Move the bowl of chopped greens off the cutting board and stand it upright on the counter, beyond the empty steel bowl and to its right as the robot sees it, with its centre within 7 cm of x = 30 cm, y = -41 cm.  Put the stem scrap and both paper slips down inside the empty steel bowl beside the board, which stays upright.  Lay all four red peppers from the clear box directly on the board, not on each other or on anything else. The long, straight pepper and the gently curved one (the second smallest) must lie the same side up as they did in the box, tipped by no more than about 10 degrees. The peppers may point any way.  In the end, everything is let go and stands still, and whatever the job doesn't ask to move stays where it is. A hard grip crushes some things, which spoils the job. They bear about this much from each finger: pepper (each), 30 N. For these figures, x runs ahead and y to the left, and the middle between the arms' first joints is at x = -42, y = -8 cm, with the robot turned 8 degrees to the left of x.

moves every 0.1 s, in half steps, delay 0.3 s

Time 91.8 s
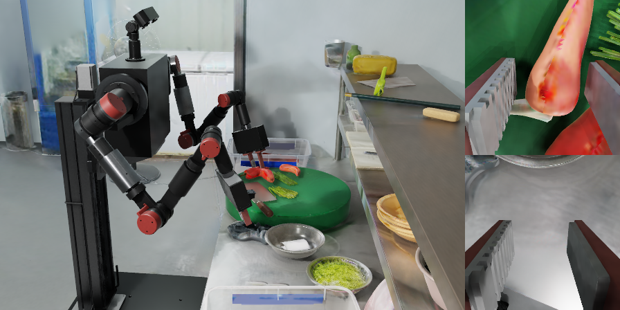C521 R512696608532594511533500406029e449683596 L526708746529593475571462440036e461687789

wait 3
L496486502
L491472507
L488452517502502500500
L487434527504506500500
L507446548508520503500
L525462568515534505500
L538476581521544506500
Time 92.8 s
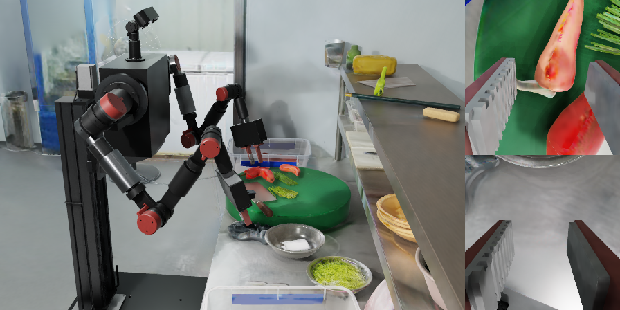C521 R512696608532594511533500406029e449683596 L524700750528593476570463439036e465685790

L546490586525552508500
L546496586525552508500
L544496584525552508500
L544498584525552508500
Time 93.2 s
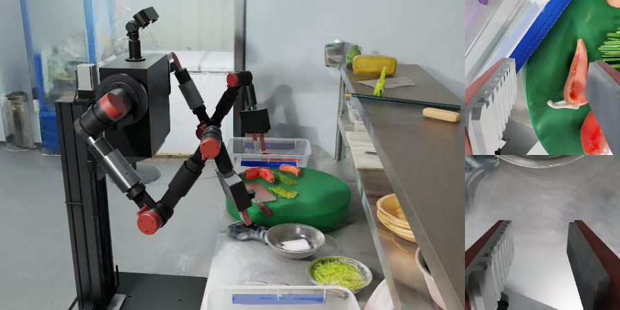C521 R512696608532594511533500406029e449683596 L529693764518597482549475416036e478676798

L544500584525550506500
L544514584523544506500
L546526584519538506500
L544540582515530505500
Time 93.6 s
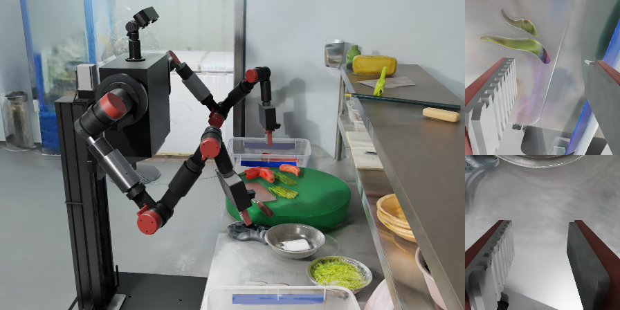C521 R512696608532594511533500406029e449683596 L538693782507600495510495401036e487664813

L542548580512524503500
L530538559510516503500
L518524539506508501500
L510510517
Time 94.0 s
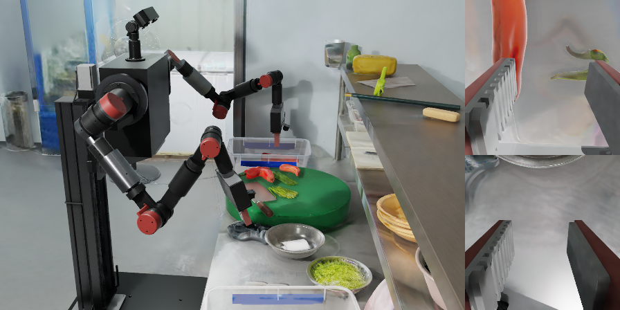C521 R512696608532594511533500406029e449683596 L548700800504600507482507402036e489656823

L502502504
hold
hold
L502510502
